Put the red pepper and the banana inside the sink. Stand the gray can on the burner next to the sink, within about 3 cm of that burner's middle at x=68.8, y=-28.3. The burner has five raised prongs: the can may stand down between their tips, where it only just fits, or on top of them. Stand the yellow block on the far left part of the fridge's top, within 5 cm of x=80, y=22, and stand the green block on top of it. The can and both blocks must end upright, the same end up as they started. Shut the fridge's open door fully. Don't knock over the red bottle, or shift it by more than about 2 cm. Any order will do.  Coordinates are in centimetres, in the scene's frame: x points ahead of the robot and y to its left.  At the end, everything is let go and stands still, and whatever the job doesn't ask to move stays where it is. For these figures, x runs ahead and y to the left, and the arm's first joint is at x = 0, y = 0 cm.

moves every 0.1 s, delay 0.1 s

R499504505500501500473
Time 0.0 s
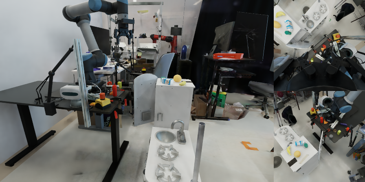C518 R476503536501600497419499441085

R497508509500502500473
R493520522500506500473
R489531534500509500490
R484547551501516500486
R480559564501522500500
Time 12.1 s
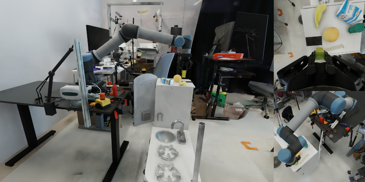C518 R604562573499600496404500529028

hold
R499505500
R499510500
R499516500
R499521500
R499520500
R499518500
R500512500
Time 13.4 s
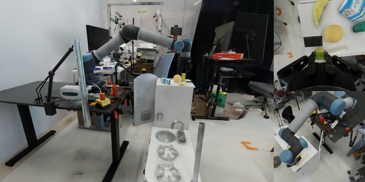C518 R604568573499600496404500529028

hold
hold
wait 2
R500499500499500500530
R500499500499500500530
R500499500499500500530
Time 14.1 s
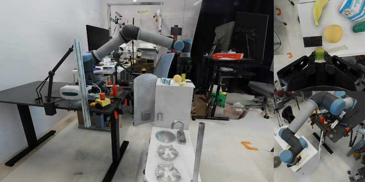C518 R604569573498600495404500529028

R501499500500500500530
R501493501500500500524
R501488501500500500510
R501474502
R501461503
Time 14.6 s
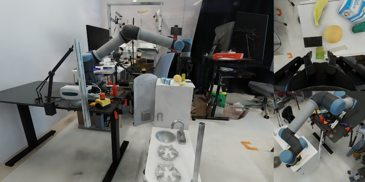C518 R604567573498600495404500529058

R495453501
R489450500
R469457493
R451466487501499499500
R430479479502498499500
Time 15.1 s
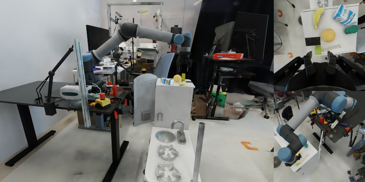C518 R600556573498600495404499529058

R414489474503497499500
R405499471504497499500
R399506469504497498500
R407513472504497498500
R416518474503497498500
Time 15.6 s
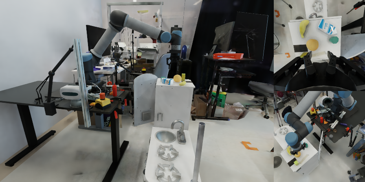C518 R573555566498600498403499526058

R437519481502498499500
R456519486
R473513492
R485508495
R493503498
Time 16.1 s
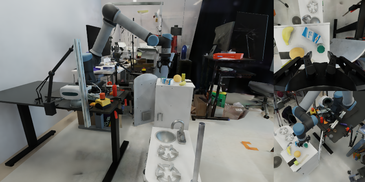C518 R558561562499600499403499524058

R497500499
R499498499
R500498499
R500498500
hold
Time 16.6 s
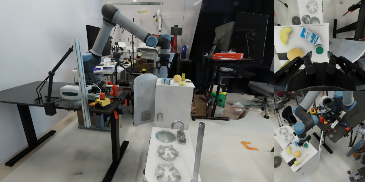C518 R557561561499600499403499524058

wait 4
R500504500
R500509501
R500520501500498500500
R500532501
R500538501
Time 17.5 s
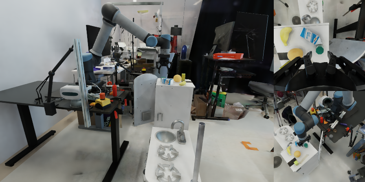C518 R557563561500600499403500524058

R500540501
R499534501
R499528501
R499520501
R499514501
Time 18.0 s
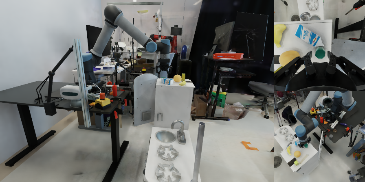C518 R557572561500600499403500523058

R499509501
R498507501
R498505501
R499503501
hold
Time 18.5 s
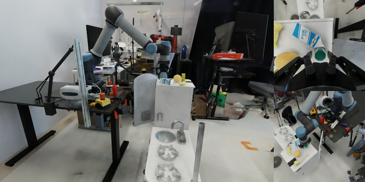C518 R557574561500600499403500523058

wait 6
R501498500
R501498500
hold
R500498500501500499460
R500498500501500499460
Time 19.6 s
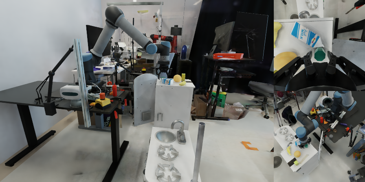C518 R557574562499600500403499523058

R500499500500500499460
hold
R499500499500500500460
R499501499500500500465
R499501499500500501465
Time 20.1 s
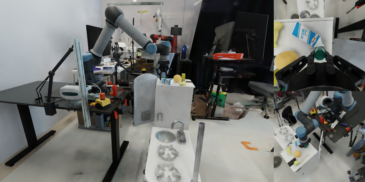C518 R557574562500600500403500523035

R500501499500500501465
R500494499
R500488500
R503478503
R507469505
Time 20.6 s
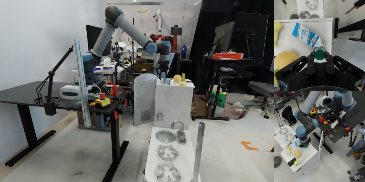C518 R557573562499600500403499523035

R521459515500502499490
R535452524500505499490
R557448531500512499490
R575447536500518500490
R590454534500523500490
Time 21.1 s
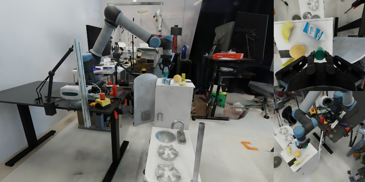C518 R567560567500600500404500528035

R601460531500526500490
R598473523500524500490
R593484517500521500490
R572497511500515500490
R553507507500509501490
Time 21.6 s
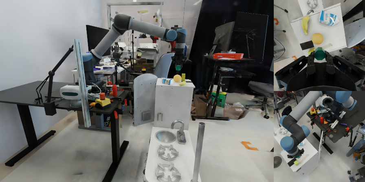C518 R596549572500600500414500550035

R532510504500505501490
R518509503
R509507503
R505505503
R502504502
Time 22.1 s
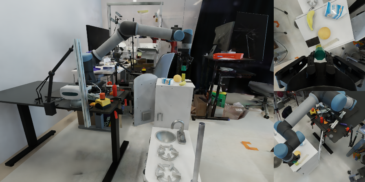C518 R603551573500600500416500554035

R501504502
R501503502
R500503502
hold
hold
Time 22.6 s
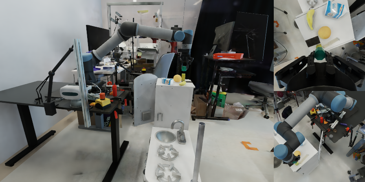C518 R604552573499600500416499554035

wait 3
R500504498
R500509498
R500516498
R500521498
R500521498
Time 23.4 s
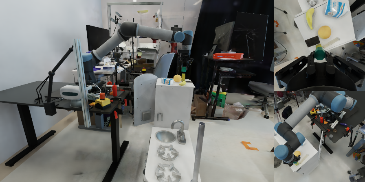C518 R604554574499600500416500554035

R500519498
R500514498
R500509498
R500506498
R500503498
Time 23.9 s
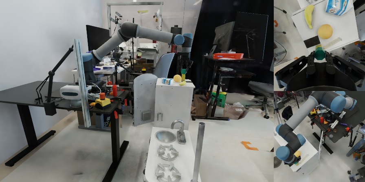C518 R604559573500600500416500554035

R499502498
R499502498
R499502499
R499502499
R499502499
R499502499
R499502499
R499502499
R499502499
R499502499
R499502499500500500523
R499502499500500500523
R499501499500500500523
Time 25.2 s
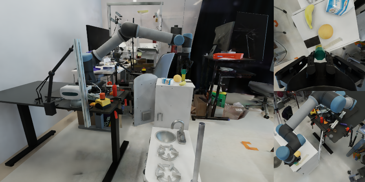C518 R604559573500600500416500554035

R499501499500500500523
R499495499500500500519
R499488499500500500505
R499473499
R500458500
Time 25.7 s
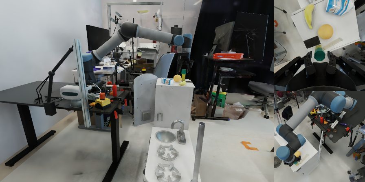C518 R603559573500600500416500554058

R493451502
R485447505
R463453512500502499500
R443459519500504499500
R422468525500507499500
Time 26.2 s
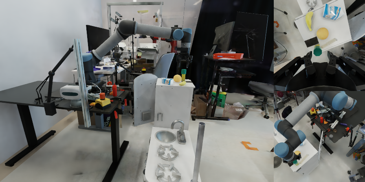C518 R598547575499600500416499555058

R407475528500509499500
R397481529500511499500
R392486529500513499500
R389491528500515499500
R387494527500516499500
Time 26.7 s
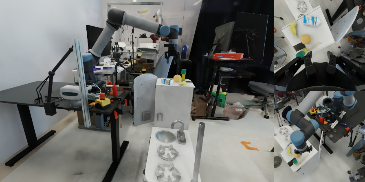C518 R573542583499600500422499562058

R386499524500517499500
R386502521500518499500
R386508517500518499500
R387513514500518500500
R389523509500518500500
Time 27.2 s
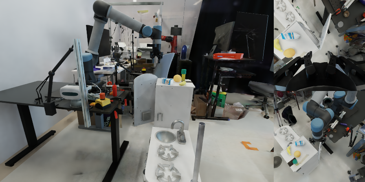C518 R536543591499600500436500576058

R391531506500517500500
R402546500500516499500
R411559497500515499500
R433566495500512499500
R451569495500510499500
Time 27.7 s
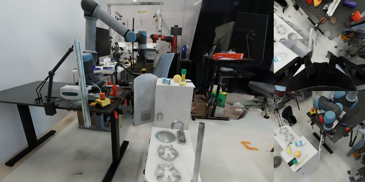C518 R507557593499600500449500586058

R469557496500506499500
R482546497500504499500
R491530498
R496517499
R499509500
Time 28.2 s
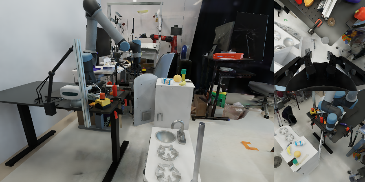C518 R499572592500600500454500589058

R500503500
hold
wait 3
R501499496500499500500
R502499493500497500500
R504499485500493500500
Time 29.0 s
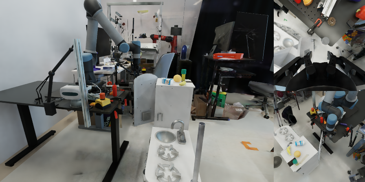C518 R499573591500600500454500589058

R506499479500490500500
R510499467500484500500
R514499457500479500500
R519499450500474500500
R524499445500471500500
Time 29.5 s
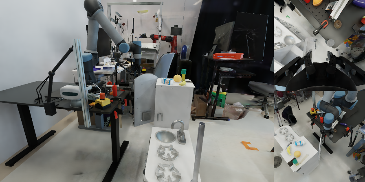C518 R501573583500600500441500581058

R529498445500469500500
R533499445500467500500
R537499447500466500500
R541499449500465500500
R544499452500465500500
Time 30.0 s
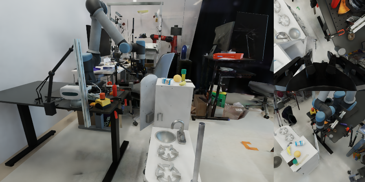C518 R510573566500600500418500557058

R547499455500465500500
R543499463500469500500
R538499470500473500500
R529499479500480500500
R522499485500485500500
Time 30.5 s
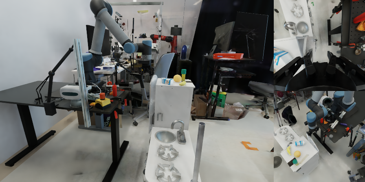C518 R522573555500600500404500528058

R515499490500490500500
R511500493500493500500
R507500496500496500500
R505500497
R503500498
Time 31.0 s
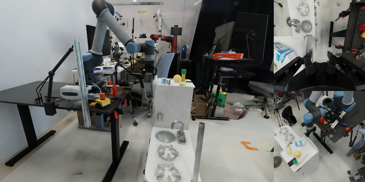C518 R525572552500600500402500520058

R502500499
hold
hold
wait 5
R498495500500500500489
R496490501500500500489
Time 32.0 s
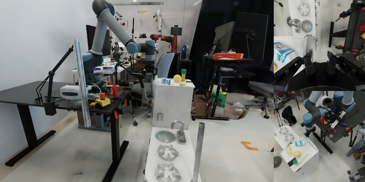C518 R526572552500600500402500520058

R492479501500500500489
R489469502
R497465499
R505464497
R525466492500502500500
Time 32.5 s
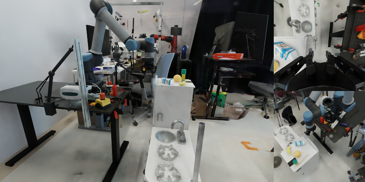C518 R524566552500600500402500520047

R542468489500504500500
R563471484500508500500
R579475480500512500500
R591481478500516500500
R598486476500520500500
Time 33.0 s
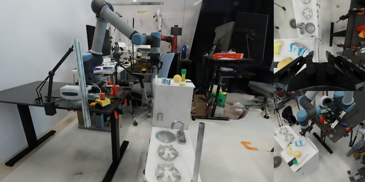C518 R541557547500600500404500526047

R602492476500522500500
R605497476500523500500
R604504477500522500500
R603509478500521500500
R592516481500517500500
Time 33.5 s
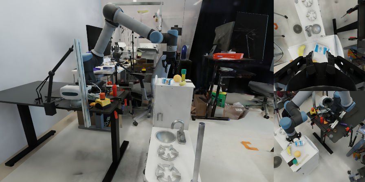C518 R571555538500600500412500547047

R581520485500514500500
R560522490500509500500
R542522494500506500500
R525517497500503500500
R513511500
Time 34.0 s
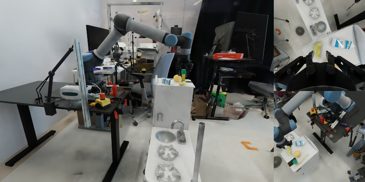C518 R591561533500600500418500557047

R507507501
R503504502
R501502502
R500501502
R500501502
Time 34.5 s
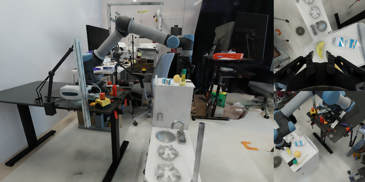C518 R593563533500600500418500558047

hold
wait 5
R501504499
R501508499
R501520499
R501530499
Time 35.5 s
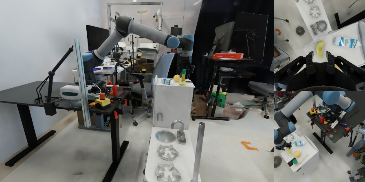C518 R593564534500600500418500558047

R501535499
R500536499
R500531499
R499525500
R499517500
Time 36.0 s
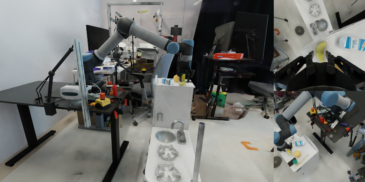C518 R594573533500600500418500558047

R499510500
R499506500
R499503500
R499502500
R499502500
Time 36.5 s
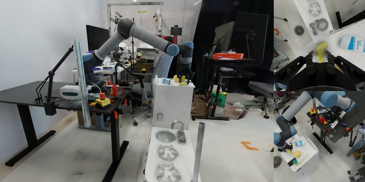C518 R593576533500600500418500558047

hold
hold
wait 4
R500499499500501500460
R500499499500501500460
R500499499500501500460
